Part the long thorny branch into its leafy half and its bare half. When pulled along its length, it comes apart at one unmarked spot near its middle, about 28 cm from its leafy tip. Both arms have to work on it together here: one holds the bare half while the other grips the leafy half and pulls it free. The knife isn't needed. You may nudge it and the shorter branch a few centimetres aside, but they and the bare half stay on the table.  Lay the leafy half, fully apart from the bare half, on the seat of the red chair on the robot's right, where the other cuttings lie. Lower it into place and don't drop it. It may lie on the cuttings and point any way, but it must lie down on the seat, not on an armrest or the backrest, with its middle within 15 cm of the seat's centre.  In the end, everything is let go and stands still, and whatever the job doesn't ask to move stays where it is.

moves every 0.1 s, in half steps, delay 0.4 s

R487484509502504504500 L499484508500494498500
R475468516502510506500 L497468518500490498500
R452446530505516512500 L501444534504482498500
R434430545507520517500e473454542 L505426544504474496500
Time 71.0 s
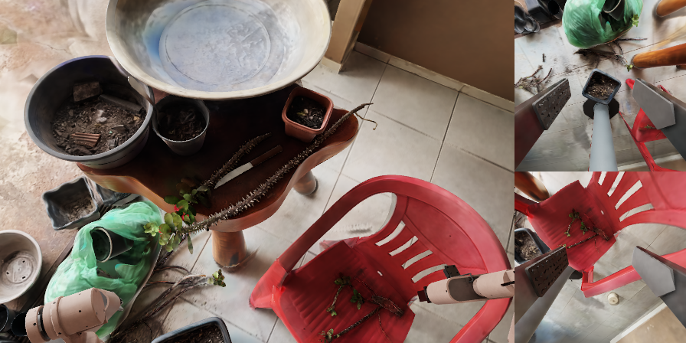C567 R626749271498600501600502509082e649715229 L418749257498600504568498574081e445716216

R422428554507522519495e469448544 L518416553504472494500
R417430558509522519495 L528412556504470494500
R411438560509522519500 L542416555506470494495
R409442561506522521500 L552420556506470494495
R407446565506522521500 L564430555504470494500
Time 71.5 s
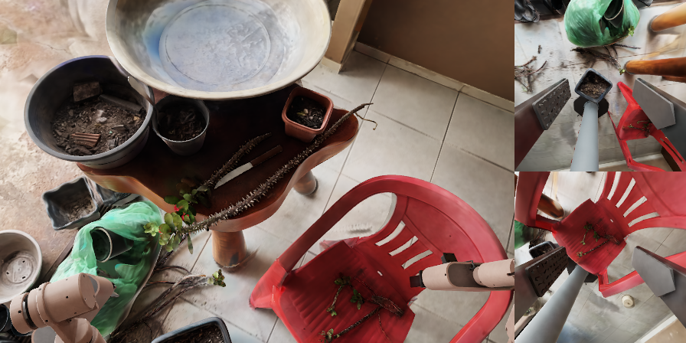C567 R613735281487599506599513493079e641708236 L419735266501600507551494586081e447704224

R405452565509522519500e447464518 L570436553504470494500
R403456565509524519494e447468514 L579446550506472496500e513460511
R405458567509524519494 L585452548506472496500e495476510
R403464569507522519500 L587464547504474494495
R403468569507522519500 L589472545504474494495
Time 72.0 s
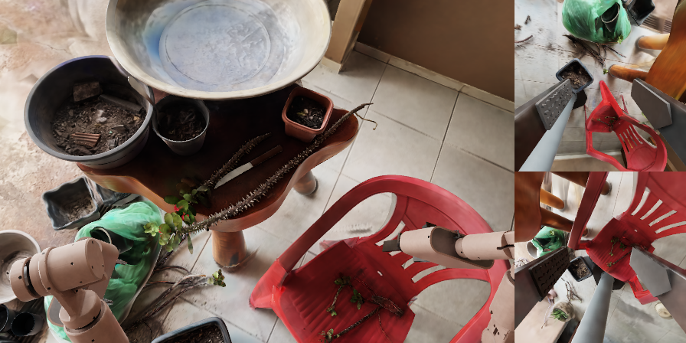C567 R593721296474595516592529475078e628698243 L432717278504599511523488597077e455687231

R401472569507522519500 L591480543504470496500
R399476567509522519500 L595486543504472496500
R401484569508524521494 L593496545504474496500
R400490571506524521495 L591504545504472496500
R407500569507522519500 L579516544504474496500
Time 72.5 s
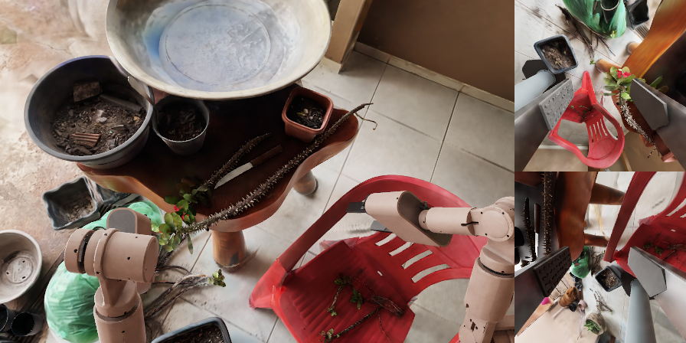C567 R568712315464588530578546458073e613690245 L455707291506598518491483598073e457679233

R411508566507520517500 L567522545504476498500
R436516545505514512500 L543522535502482498495
R460518527503508508500e498500498 L522520524500490500495
R481514513502504504500e508502503 L507512513
R496504504 L498504502
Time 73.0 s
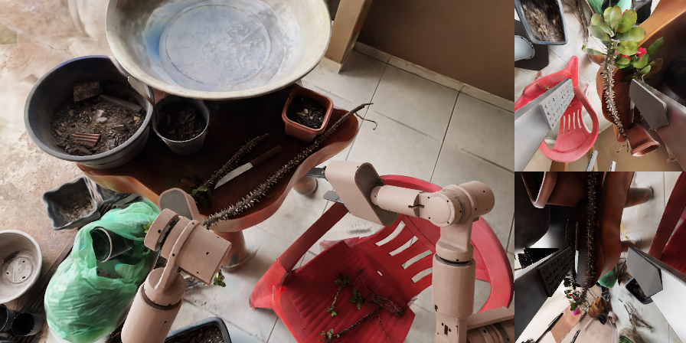C567 R544709334458578545557562446068e599685243 L479707304505597524462480590073e457673235

L496502500
L496502500
L496504500
L496504500
hold
